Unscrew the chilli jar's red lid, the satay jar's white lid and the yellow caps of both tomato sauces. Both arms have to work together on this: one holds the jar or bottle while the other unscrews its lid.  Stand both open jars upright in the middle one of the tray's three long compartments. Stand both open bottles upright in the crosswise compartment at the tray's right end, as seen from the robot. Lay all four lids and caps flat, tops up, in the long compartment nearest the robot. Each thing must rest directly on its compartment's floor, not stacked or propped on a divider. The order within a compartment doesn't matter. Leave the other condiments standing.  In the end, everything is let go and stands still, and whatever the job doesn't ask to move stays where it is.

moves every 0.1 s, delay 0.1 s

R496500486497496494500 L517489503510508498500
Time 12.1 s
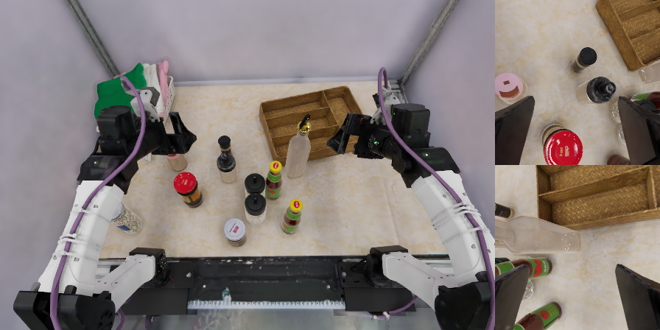C561 R555660354463557573590540514089 L445651357537547580592471474088

R493500471494493488500 L534478505521515495500
R480490454495485482490 L554472496530524492500
R472475444500479479490 L571464486537532490500
R467467442505477480486 L575460471540536488500
R469472443507478481493 L573459462541536488500
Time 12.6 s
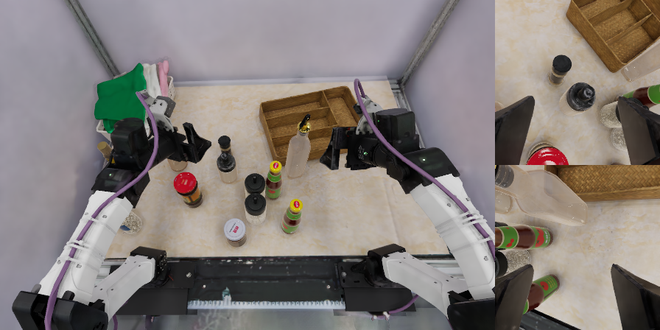C561 R546659341460567563591529528079 L458652354555531577583472452088

R474488448507480482490 L565463450540536487500
R477498453507482483494 L559465442540535486500
R478508458508483485490 L548470435537534486500
R477513459508483487494 L540475430535532486500
R482519464506485490494 L527484443526525489500
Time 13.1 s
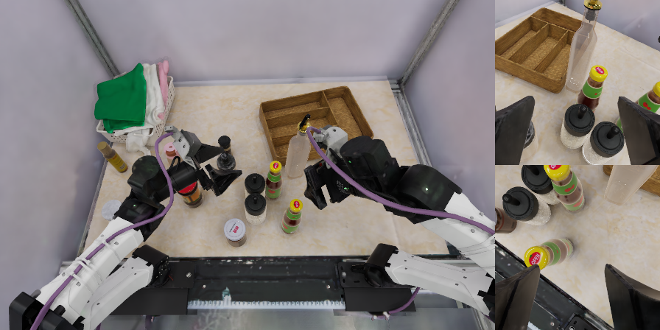C561 R530656318451570551578509562065 L481650334586498552551486415088

R487523469503487492500 L517493457517517492500
R496515484502495495500 L508492477511509495500
R499505495 L504491488508505497500
R501497502502503501500 L503489493507503497500
R502496504502504501500 L502490495506503498500
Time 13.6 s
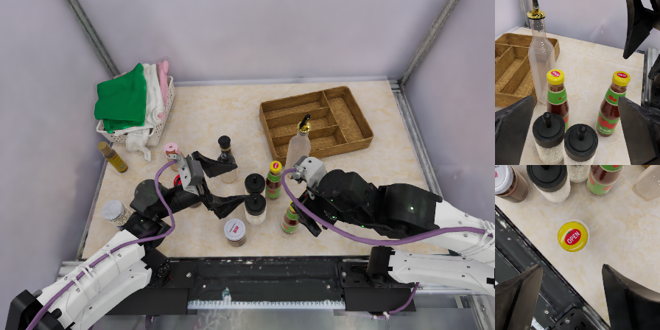C561 R525662308449574544566501575061 L487650322593486535535495406088

R501497503502503501500 L502491495505502498500
R501497503502503501500 L502493495505502499500
R501497502 L502494496504502499500
R500497501 L501495497503501499500
R500498501 L500497499
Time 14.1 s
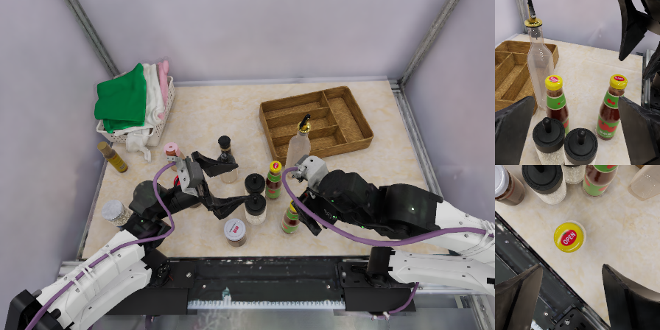C561 R526662309450573547568500573061 L487648321593483533533499406088

hold
hold
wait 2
R494505503
R490510506
R485517511500499500492
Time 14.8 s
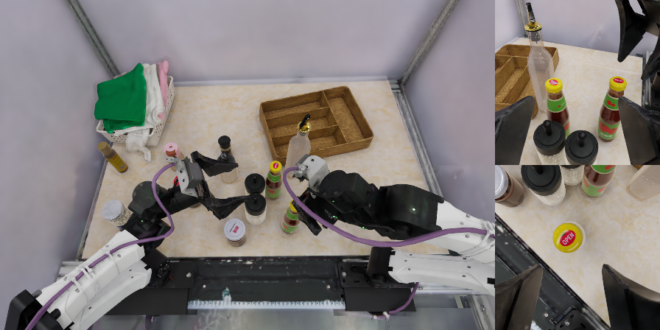C561 R525662309450572547569500573061 L487648321593483533533499406088

R481523514499499499492
R481523514500499500491
R481519513
R486511508500497502500
R490504506500497502500
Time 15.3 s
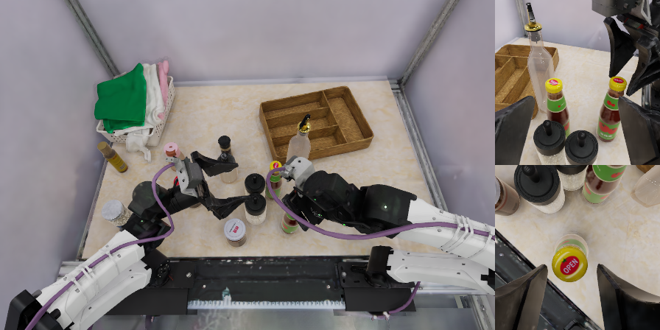C561 R521669312452573548570499572051 L487648321593483533533500406088

R493501503500497502500
R496502501
R497503500
R498504500
R499504500
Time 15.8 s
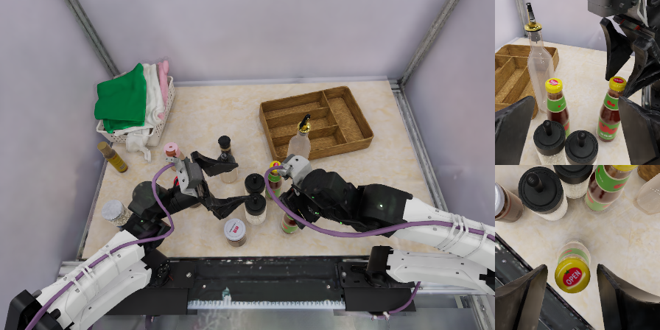C561 R518669313449572548569500573051 L487648321593483533533500406088

R500503500
R500503500499499499465
R500502499499500499465
R500501500500500499475
R500501500500500499484
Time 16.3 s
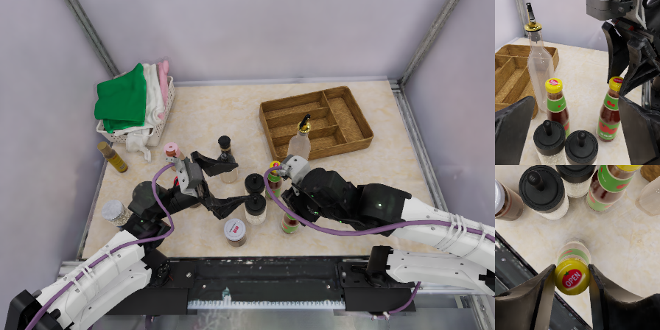C561 R518670314449572546568500574032 L487648321593483533533500406088

R500501499500500499484
R500501499500500499484
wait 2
R496478505502502505490
R491455509505503510490
R510448513504519508490
R530442517504535507490
R549441522506550507490 L509489514504494497500
R562447523507558505490 L518477527508487493500
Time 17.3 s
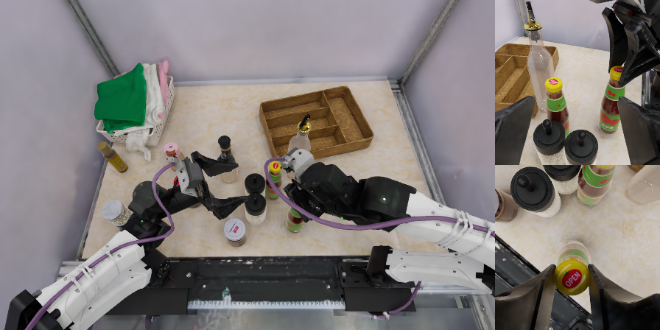C561 R522664315458574552577500563032 L487648321593483533533499406088

R565453521507557503490 L537476534508484491500
R564456519508555502490 L549473539508482490500
R560454519509552503490 L558472533509481489500
R558452519511551504490 L560474526509481488500
R548460516508542502490 L561478512510481487500
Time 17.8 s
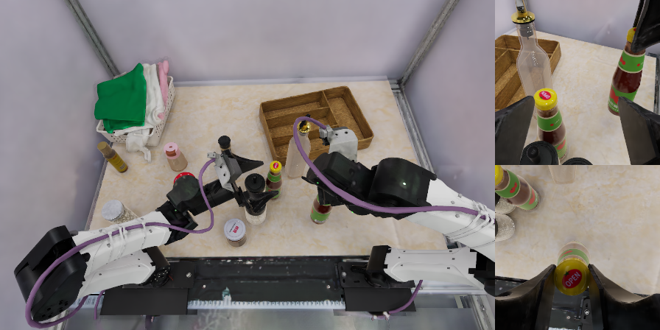C561 R540653319496575566599496511032 L507655327591488540540498408088

R539470510505533501490 L561489504508482487500
R525478507505519501490 L557502492506484490500
R515481506506510501490 L553510484504486491500
R511481506508505502490 L541508481503491493500
R509480506508504502490 L533505480502495494500
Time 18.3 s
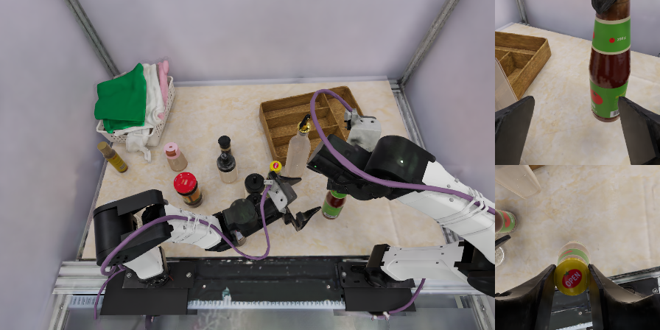C561 R547649322515577563598495482032 L532669319588490546547502412088

R509480507508504502490 L518491493502496493500
R509480507508504502490 L510480502503496491500
R509480506508504502490 L505475507503496490500
R509480506508504502490 L504475507503496491500
R509482506508503502490 L505478506503497492500
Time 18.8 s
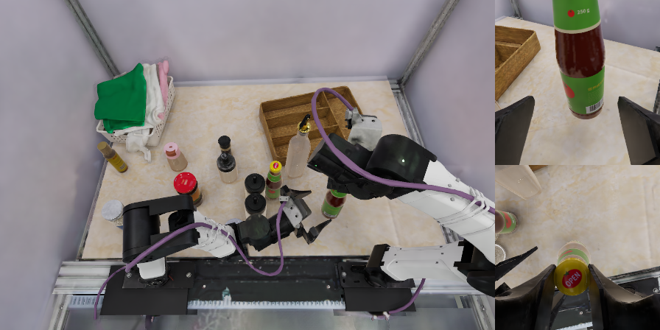C561 R547647322514576563598497482032 L538674314587491548548502412088

R509487505507503500490 L505480506503497493500
R509492504505502499490 L504482504502498493500
R506495502504501499490 L502489503501499496500
R502497502 L500496501
hold
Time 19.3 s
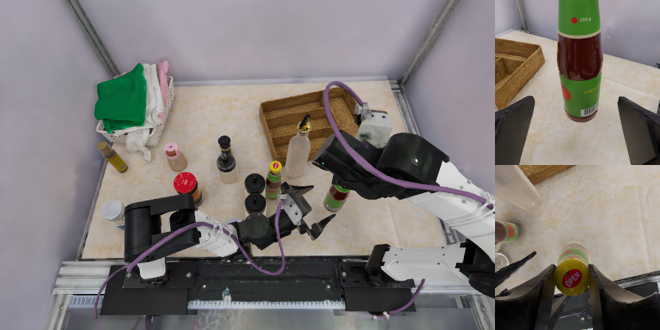C561 R550644323516572567598498479032 L539669315585484549550501414088

hold
R498501500
R498501500
R498501500
R498501500
R498501500
R498501500
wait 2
L510501506500500500495
L519502511500500500495
L530503517500500501489
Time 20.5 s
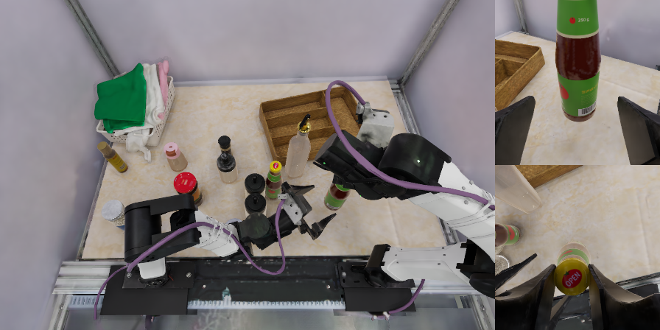C561 R550643323516572568598498479032 L540668316585483549550500414086

L535508520500500502493
L533510518499501503491
L530511514499502504495
L519511507499503504500
L510509502499503504500
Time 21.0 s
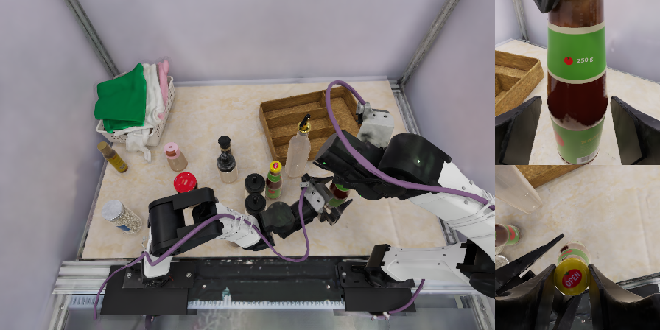C561 R550643323516572568598498479032 L552667323584481551552500415073

L503509499499502503500
L502509498499502503500
L501507499
L501507499
L501506499499502502464
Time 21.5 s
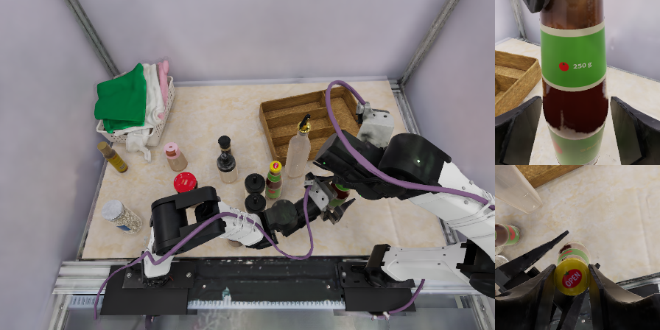C561 R550643323516572568598498479032 L554668323585483550551501414073

L501505499499501501464
L500504500499501500473
L500503500499500500486
L500503500500500500486
L500503500500500500486
L500503500
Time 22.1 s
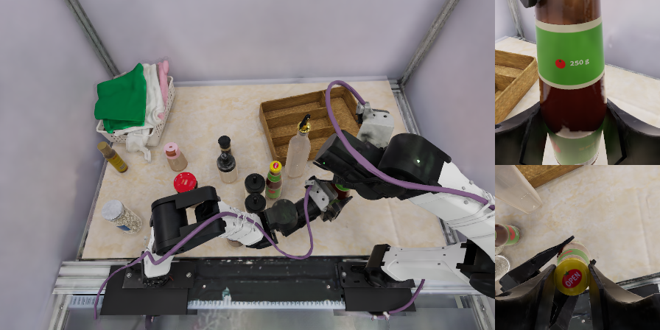C561 R550643323516572568598498479032 L554669323585483549550501414051

L500502500
R490499501499486500490 L500502500
R481498501498472500490 L500502500500501501490
R476496500499454501490 L500502498500504501490
R473494498500440502490 L501501496500507501490
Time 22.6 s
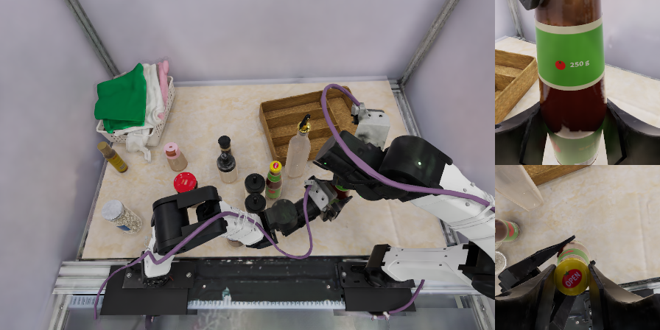C561 R549644324511572569599496489032 L554669324585483549550500413051

R473494493500433503490 L502501494500509501490
R472494490501429503490 L502501493500510501490
R473495486501429503490 L500500495500508501490
R474497483501429504490 L498500497500507501490
R475496482502430506490 L497499499500506500490
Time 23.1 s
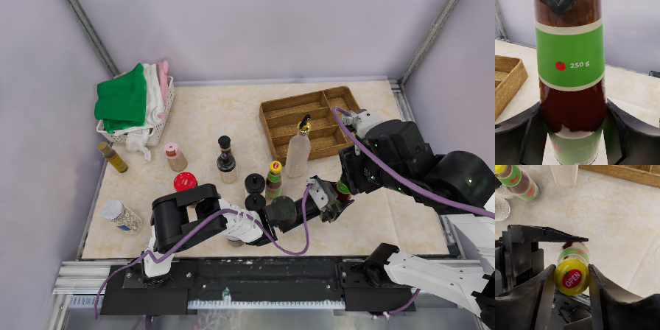C561 R549645322467576556585498553032 L556670321591484539540501408051

R476494481502430508490 L496498500500505499490
R478492482502434509490 L495497501500504499490
R480489484501438510490 L495493502500504498490
R481489485499451510490 L496475503502502492490
R484492487495464509490 L499455503504502486490
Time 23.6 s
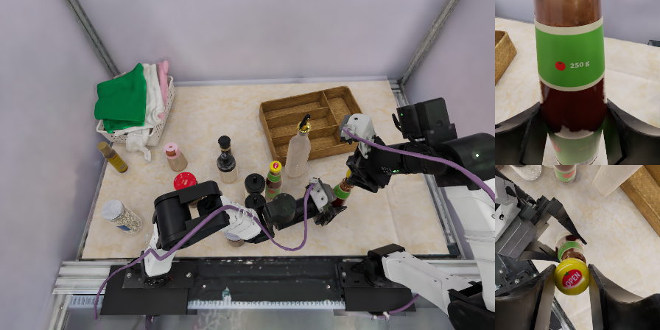C561 R549644322443576530544497590032 L554682322594499535535501406051

R487486492495484509490 L501445501506501482490
R491474496496501509490 L501444501506500482490
R491469499498513510490 L501444500506500482490
R491470500497519509490 L501444500506499482490
R490478513497519506490 L501444500506499482490
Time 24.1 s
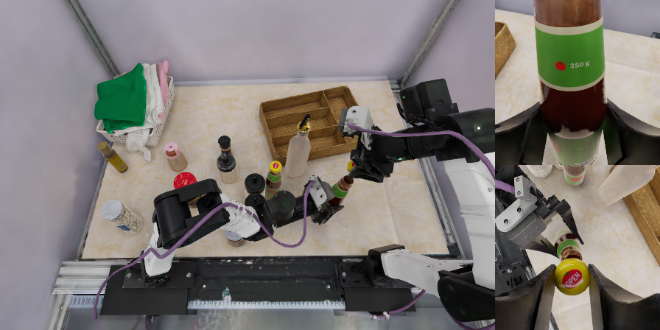C561 R549639324441576527538497593032 L554684323594501534534501406051

R488480527498517504490 L501444500506500482490
R488490552499519501490 L501445500506499482490
R490503572498523499490 L501445500506500482490
R493518579497525498490 L501446500506499483490
R496524580498526498490 L501450500506500484490
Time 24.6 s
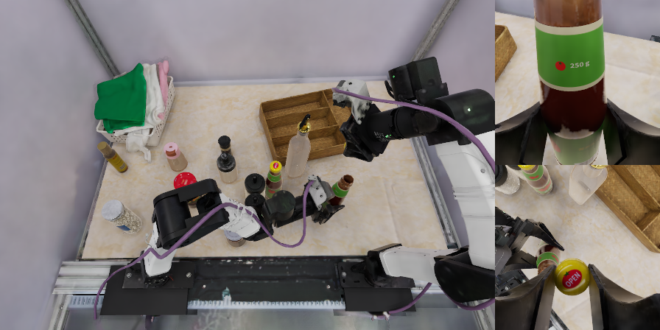C561 R548638339453579538557494582032 L554682323594499534534500406051

R500528576500526498490 L501460500505500487490
R502530575502526498490 L501475500503500491490
R505534573503526498490 L502490500502500495490
R508539571504527499490 L502499500
R512545568504528499490 L502503500
